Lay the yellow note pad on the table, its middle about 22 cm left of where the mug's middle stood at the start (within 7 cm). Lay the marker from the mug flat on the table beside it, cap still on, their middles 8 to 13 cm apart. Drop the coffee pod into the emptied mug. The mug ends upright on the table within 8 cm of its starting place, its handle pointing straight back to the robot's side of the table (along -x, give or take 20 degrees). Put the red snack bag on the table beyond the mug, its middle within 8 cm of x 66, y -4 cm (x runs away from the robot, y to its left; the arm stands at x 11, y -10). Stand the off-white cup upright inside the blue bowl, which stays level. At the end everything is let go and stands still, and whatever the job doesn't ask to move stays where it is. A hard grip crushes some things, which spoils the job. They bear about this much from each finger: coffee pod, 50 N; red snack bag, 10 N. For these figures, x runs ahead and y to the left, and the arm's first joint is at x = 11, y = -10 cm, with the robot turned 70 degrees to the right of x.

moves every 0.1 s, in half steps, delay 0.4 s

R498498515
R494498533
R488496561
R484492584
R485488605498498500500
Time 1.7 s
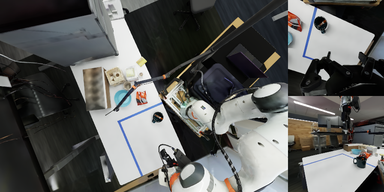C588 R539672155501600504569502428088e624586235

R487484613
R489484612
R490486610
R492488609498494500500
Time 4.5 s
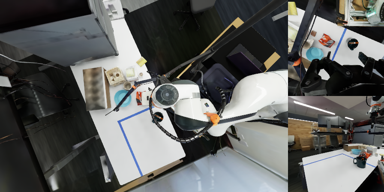C588 R520666246501600494568495427088e639596248

R472488604
R469488600497498495500
R469486598495498495500
R468488597493498496500
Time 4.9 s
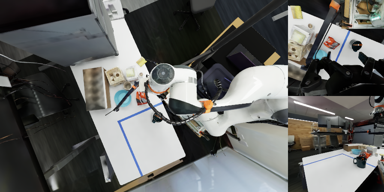C588 R517666261501600491567493426088e635594248

R468488595491498496500
R467492591491500496500
R467496591493500496500
R468506588493500498500
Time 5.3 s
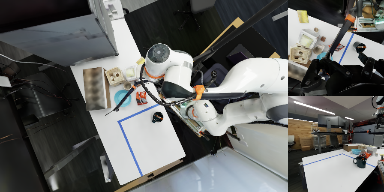C588 R514666276502599490566491426088e628592249

R468512588
R470522586
R468528584
R466534579
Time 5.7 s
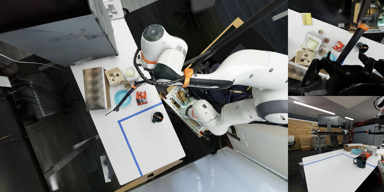C588 R510667290502599485565488425088e618590250

R466540577499498504500
R469546574
R469552576
R468562572501496506500
